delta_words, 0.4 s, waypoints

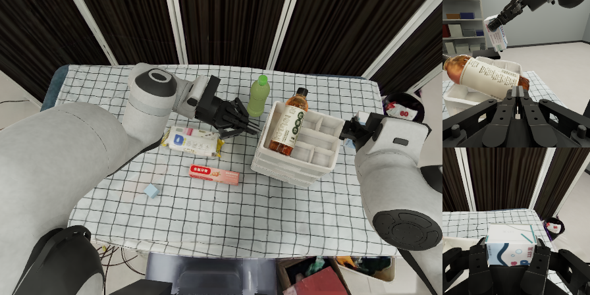R 355 512 260, 34 56 75, 93 -13 -33, 50. L 86 579 283, 91 26 -32, -33 0 -94, 1. Camera 861, 0 93 37, 100 0 0

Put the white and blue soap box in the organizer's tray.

R left 33 up 2 away 7 tipaway 7 ccw 1 tipleft 4 close 40 L up 1 away 1 tipaway 0 close 1
